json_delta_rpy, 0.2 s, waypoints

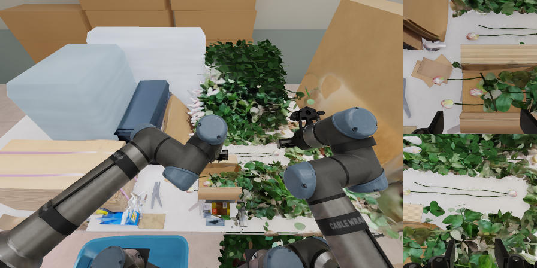R 378 -367 416, 48 5 -87, 10 -100 0, 47. L 332 -45 374, 34 1 -94, 1 -100 0, 87. Camera -54 -23 947, 68 1 -73, 1 -100 0

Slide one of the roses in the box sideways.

{"right": {"position": {"x": 2.5, "y": 5.7, "z": -16.8}, "rotation": {"roll": -0.4, "pitch": 0.2, "yaw": 15.5}, "grip": 0.30}, "left": {"rotation": {"roll": 0.1, "pitch": 0.1, "yaw": 0.0}, "grip": 1.00}}
